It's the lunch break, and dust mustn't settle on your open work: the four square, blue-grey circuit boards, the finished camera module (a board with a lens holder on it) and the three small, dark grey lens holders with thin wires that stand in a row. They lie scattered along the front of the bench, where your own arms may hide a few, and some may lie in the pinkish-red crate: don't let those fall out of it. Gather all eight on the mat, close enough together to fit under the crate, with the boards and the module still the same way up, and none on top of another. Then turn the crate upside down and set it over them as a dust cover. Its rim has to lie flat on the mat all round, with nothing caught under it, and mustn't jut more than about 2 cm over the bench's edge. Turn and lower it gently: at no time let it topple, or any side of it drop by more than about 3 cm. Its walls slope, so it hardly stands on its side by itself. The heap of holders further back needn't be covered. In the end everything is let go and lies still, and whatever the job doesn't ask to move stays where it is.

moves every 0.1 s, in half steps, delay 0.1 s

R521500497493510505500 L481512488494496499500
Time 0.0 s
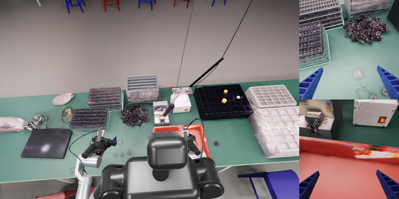C557 R556803366482558580597499522104e577761247 L421775355514559580598501481103e412747237

R541498495487522508500 L463522475486492498500
R553494497487528510493 L448530467482488498494
R557492497484528512493e533502522 L446530467482488498494
R559494495484530512493e553500529 L444532465480488497493
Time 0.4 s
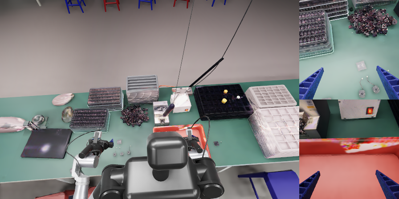C557 R564803365490564576600508506099e576763249 L414780350511566574599498487100e411745235

R559492497485528508500 L444530465482488500500
R555494495485528510495 L446530465482488500495
R557492497485528510500e536502537 L448530465480490497500
R557494495485528510494e545498540 L446530465480490497495
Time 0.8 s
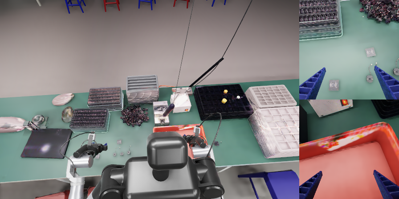C557 R576802363500573568597515483093e582763255 L403786342506575565600496495092e408741235

R561494498485528510500 L444530465482488498500
R557496495484530512494 L446530465482488498495
R559494497485530510500 L446530465482488498500
R559496495483528510495e537494545 L446530465482488498494
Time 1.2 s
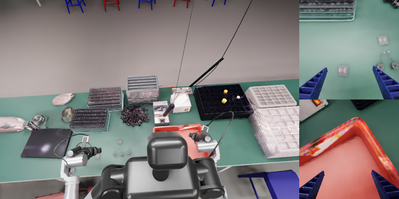C557 R588802362507581558590520461086e588764264 L392793335503584555600494504086e404737236

R559496495483528510500e543488544 L446530465480488497500
R561498494485530510495 L446530465480488497495
R559498495484530512500 L448530465482488498500
R557502495482530512494 L450532465482488498495
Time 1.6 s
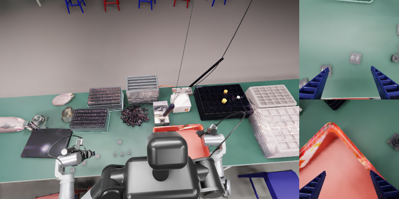C557 R599801360511589545577521440080e595762273 L381799327500590543599494513080e401734238

R555506495485530510500e544476534 L450530465482490498500
R553516495484528512494e549470526 L450530465480490497495
R555522493483528510500 L448532465480488497500
R549526492482530512495 L450532465482488496494
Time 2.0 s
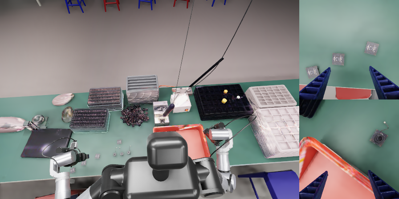C557 R611804359511594532561518423073e602758280 L370805320498595530597495522074e397732243

R547528494482530512500e535472529 L450532463482488496500
R549528492482530512495e543464528 L450530465480488497495
R551530492481528510500 L450530465480490497500
R543530493482526512494 L454528468484490498495
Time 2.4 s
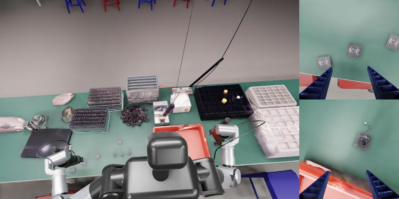C557 R621809358509598517541512410067e608753286 L360812312499599517595496531067e394731249

R535524494487522510500 L461524473486490498500
R529518496491520507500e526470517 L469518478488494498500
R516508498496512503500e528470506 L481510488494496499500
R517510494494508501500 L485508490494496499500
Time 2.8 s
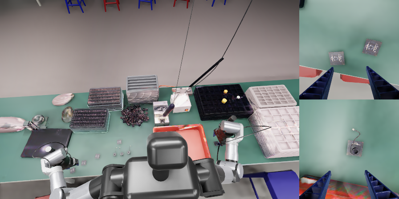C557 R627814357504600508526507404062e611749292 L352816307499600508593498536063e392731256

R515512494493510505500 L483510490494496499500
R514508498494508503500 L485508490494498499500
R512506500496506503500e517478510 L487508490494498499500
R510506501498506502500e517476506 L489504493
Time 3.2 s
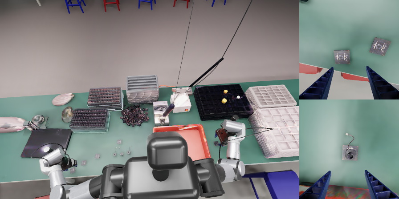C557 R630816356502600504521503402062e613746295 L349818305499600504592499538063e391731259

R513506496496506499500 L491504495496498499500
R507508495496504501500 L493504495
R508504499498504502500 L493504495498498500500
R508504501498504502500 L491504493496498499500
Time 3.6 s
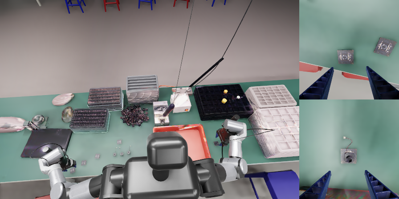C557 R632817356501600501517501401062e615743296 L348819304500600501592500540063e391731262

R506502501e511482505 L492502497
Re512484502
R505502495
hold
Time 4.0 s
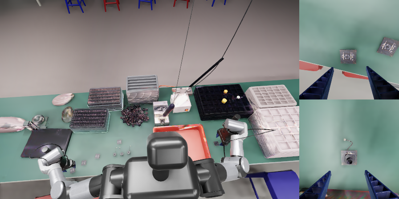C557 R633817356500600501516501401062e616741297 L347819303500600500591500541063e390731263

hold
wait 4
R500504500 L500504500
R502508500 L500508500
R502510500 L500510502500502500500
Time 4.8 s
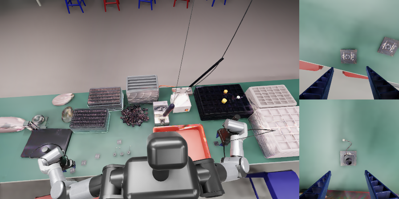C557 R633818356500600501516500401062e616742296 L346820303500600500592500540063e390731264

R500508500 L500508502
R500508502 L500508502
R500510500e506492503 L500510502502502500500
R500510500e506490503 L500510502
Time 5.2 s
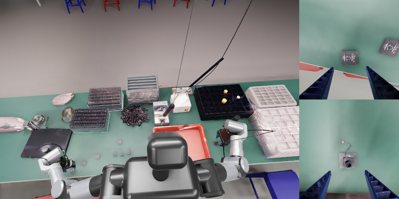C557 R633820356500600501516501401062e616742297 L346821303500600500592500539063e391732265

R506506497 L500508500
R502508500 L502510500
R502508502 L502510500
R500510502 L500510502500502500500
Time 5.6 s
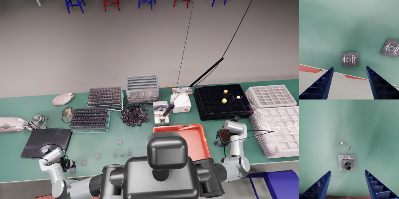C557 R633822356500600500515500401062e616741297 L346822303500600500592500538063e391732265

R500508500 L500508502
R498508500 L502510502
R500510502 L502510500
R498512502 L502510500
